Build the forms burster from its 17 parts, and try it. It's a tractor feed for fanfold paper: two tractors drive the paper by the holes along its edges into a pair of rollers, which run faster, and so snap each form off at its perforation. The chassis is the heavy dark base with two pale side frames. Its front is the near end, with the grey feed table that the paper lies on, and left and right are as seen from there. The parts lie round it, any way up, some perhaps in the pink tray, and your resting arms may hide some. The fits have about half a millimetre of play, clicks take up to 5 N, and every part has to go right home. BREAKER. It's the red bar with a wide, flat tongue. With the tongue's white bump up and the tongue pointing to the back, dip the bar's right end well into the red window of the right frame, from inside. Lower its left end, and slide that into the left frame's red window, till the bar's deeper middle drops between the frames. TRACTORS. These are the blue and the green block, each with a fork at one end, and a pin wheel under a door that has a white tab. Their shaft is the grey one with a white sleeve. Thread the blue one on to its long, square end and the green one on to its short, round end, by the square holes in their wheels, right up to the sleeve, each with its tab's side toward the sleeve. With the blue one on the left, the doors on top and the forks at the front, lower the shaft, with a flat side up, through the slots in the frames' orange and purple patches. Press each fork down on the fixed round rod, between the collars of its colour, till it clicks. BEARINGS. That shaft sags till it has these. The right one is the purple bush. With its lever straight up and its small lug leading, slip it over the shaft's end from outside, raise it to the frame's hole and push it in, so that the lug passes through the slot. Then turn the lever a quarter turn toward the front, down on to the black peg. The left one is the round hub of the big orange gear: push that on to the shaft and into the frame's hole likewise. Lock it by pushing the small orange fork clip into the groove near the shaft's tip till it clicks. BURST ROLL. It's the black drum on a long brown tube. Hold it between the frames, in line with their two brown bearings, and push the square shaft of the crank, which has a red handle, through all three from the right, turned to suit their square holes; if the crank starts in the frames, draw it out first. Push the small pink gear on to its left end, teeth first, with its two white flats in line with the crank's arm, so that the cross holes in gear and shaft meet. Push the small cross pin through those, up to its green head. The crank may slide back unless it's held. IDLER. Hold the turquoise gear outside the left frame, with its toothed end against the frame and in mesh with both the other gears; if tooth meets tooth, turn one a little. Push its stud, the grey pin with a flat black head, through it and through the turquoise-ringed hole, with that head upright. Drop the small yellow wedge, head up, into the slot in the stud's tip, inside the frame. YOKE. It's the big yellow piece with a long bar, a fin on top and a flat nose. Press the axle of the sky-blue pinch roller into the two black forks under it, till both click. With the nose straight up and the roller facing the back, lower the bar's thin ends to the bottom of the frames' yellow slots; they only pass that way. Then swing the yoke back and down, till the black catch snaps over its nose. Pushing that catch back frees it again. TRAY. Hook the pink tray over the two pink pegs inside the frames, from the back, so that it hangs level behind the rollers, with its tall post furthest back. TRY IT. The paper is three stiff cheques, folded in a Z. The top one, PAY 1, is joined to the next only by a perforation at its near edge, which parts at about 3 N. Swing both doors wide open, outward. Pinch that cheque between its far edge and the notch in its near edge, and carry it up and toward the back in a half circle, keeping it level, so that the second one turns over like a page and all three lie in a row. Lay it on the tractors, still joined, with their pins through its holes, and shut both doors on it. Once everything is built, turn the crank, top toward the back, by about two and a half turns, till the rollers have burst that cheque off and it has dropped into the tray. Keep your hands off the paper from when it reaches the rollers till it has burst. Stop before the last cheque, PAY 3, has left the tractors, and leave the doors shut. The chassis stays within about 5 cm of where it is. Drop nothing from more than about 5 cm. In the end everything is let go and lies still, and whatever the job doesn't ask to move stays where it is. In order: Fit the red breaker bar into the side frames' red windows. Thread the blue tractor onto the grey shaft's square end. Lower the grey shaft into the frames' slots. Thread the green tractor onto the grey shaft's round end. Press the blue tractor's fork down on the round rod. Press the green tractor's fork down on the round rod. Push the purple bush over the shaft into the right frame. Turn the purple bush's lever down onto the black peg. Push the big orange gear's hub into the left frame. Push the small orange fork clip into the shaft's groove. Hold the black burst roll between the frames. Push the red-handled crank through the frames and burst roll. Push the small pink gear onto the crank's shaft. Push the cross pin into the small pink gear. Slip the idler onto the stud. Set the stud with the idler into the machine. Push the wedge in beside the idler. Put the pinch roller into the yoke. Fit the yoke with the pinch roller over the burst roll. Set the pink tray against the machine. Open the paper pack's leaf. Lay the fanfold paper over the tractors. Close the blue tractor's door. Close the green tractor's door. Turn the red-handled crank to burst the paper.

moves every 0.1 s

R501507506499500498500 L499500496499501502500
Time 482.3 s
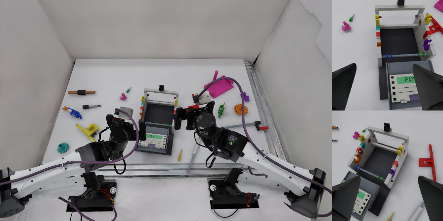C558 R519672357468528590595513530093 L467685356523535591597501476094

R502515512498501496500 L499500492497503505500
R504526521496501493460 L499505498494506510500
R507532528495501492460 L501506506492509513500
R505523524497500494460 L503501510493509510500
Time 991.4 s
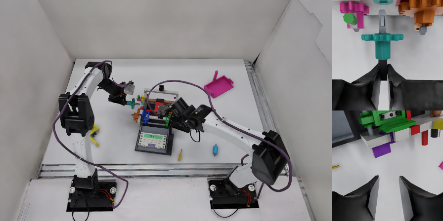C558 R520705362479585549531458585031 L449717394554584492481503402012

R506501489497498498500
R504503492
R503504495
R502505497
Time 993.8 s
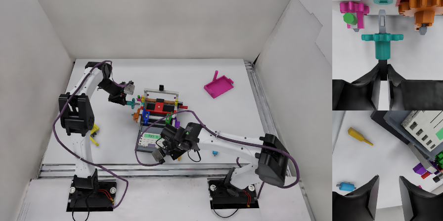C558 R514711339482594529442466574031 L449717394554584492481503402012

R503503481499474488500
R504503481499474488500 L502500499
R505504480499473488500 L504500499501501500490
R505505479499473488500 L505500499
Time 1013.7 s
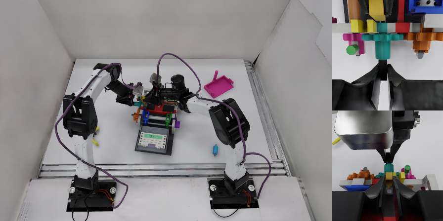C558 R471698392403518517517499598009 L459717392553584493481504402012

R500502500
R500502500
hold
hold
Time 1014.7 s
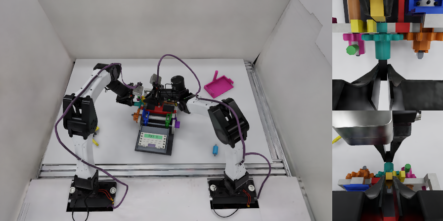C558 R471700392403518517517499598009 L459717392553584493481504402012

R500506500
R500506500
R500506500
R500507500
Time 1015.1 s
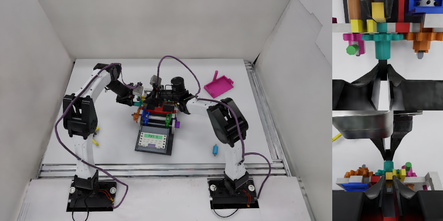C558 R471702392403517517517499598009 L459717392553584493481504402012

R500507500
R500507500
R501507500
R501507500
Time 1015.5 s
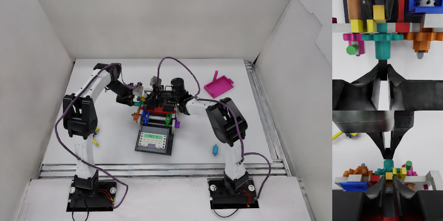C558 R471703392403517517517498598009 L459717392553584493481504402012

R500508500
R501510500
R500500500500500500492
hold
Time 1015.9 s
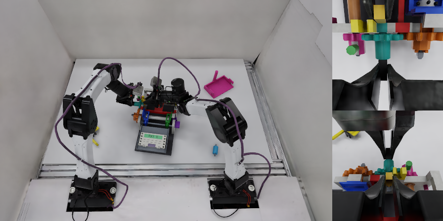C558 R471703392403516517517497599009 L459717392553584493481504402012

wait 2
R500502500
R501503500
R501505499498500499492
R501506499
R501507499498500498492
R502508499497500498492
R502510498497500498492
R502511498496501497492
R502512498496501497492
R503514497495501497492
R503515497495501497492
R503517497495501496492
R503518497494501496492
R504519497494501496492
R504520496493501495492
R504522496493501495492
R505523496492501495492
R505524495492501495492
R505526495492501494492
R505527495491501494492
R506528495491501494492
R506530494490501493492
R506531494490501493492
R506532494489501493492
R506532494489501493492
R506532494489501493492
R506532494489501493492
R506532494489501493492
R506532494490501493492
R506532494490501493492
R506532494490501493492
R506532494489501493492
R506528495491501494492
R505524495492501495492 L500499501
R504520496493501496492 L500499501501500500516
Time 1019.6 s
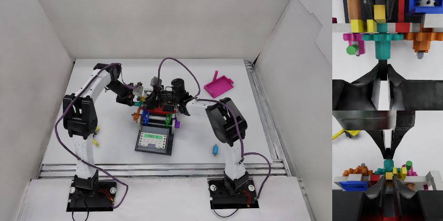C558 R471703392403516517517497599009 L459717392553584493481504402012

R503516497494501496492 L500500501501500500516
R503512498496501497492 L500499501501500500515
R502509499497501498492 L497501499
R501505499498500499492 L491496499500500503500
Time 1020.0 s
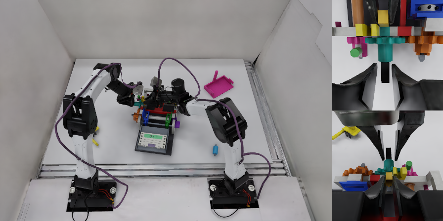C558 R471703392403516517517497599009 L460716393556583494481506402026

R500501500499500499492 L486490499499500503500
R500501500499500499514 L483484499499500503500
R500501500499500499512 L480481497499500503500
R500501500499500499511 L473485493496498506500
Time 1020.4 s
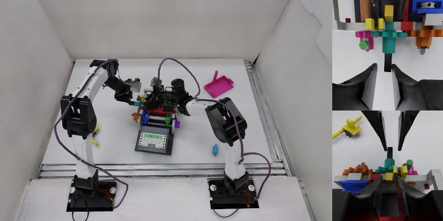C558 R471704392403517517517498599020 L457711395556583496481508402026

L467488488493495508500
R507494500 L461494483491490513510
R514492500 L455502478488486517510
R520490499 L452506473487482521507
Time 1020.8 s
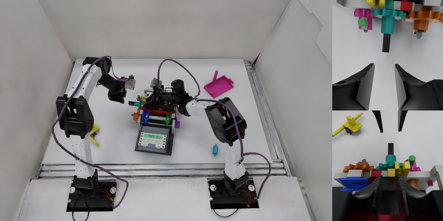C558 R472707391403519516517500599020 L449709394551586497489503401035

R524487497 L451507469486479522500
R527476499504500503500 L451507467486477523500
R527469499506499504500 L451507468487476523500
R525456499506499504500 L451508469488476524500
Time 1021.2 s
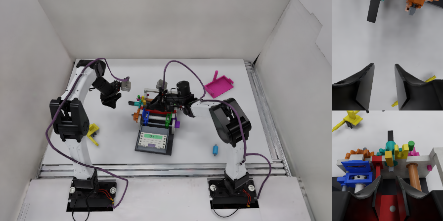C558 R479707390403520517518502598020 L437710387538592495510491401036

R523448498506498503500 L451508470489476524500
R518440498505498503527 L455507473492477523500
R514435498505498502527 L458506475493479521500
R509436500504498502520 L462504478494481519500
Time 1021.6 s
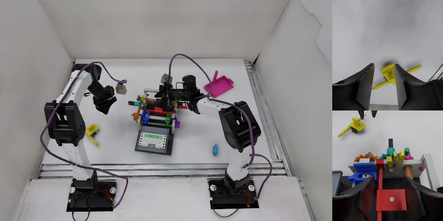C558 R484695390403519517517501598047 L427712380524597494531486406036

R511442501500502501500 L463503479495481519500
R515451499497506499500 L465504479495482519500
R518461498494508498500 L467504478495483518500
R515467501495508499500 L473502483497488515500
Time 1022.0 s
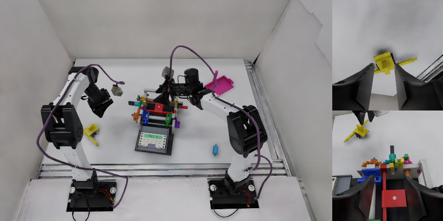C558 R486686388404522518520505598047 L421713376514599493546487412036

R514473503496508499500 L475502485497489514500
R514478504496508499500 L477502486498490513500
R514479504497508499500 L478503486497491512500
R513477504498508500500 L479502485497491512500
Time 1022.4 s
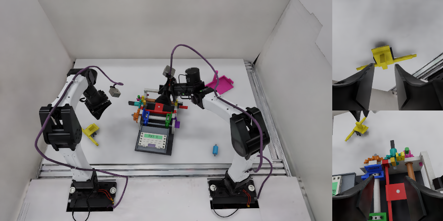C558 R488687388406527521525511596047 L417714374509599493553489416036

R513475504499508501500 L480501486498492511500
R512475504499508501500 L480502486498492511500
R513476504499508501500 L480501486498492511500
R511478504500507501500 L482501488498494510500
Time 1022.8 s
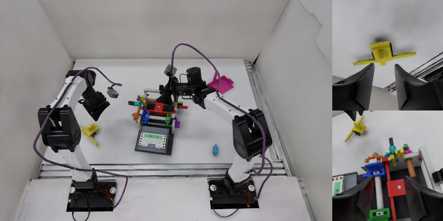C558 R490686387408529524530515594047 L415714372505600492559491420036

R509478504502506501500 L484501490498496509500
R508479504503504502500 L487501491498497508500
R507479504503503502500 L488500492498498508500
R506478504503503502500 L488500492498498507500
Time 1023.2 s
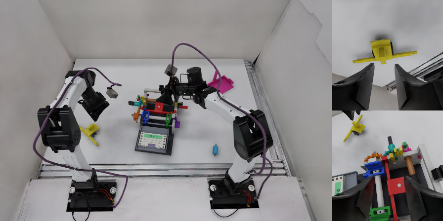C558 R491686387408531526532516594047 L414715372504600492560492421036

R506478504504503502500 L488500492498498507500
R505478504504502503500 L490500492498499506500
R503482504504502503500 L492500495499499505500
R501489504503501502500 L495500497499499503500
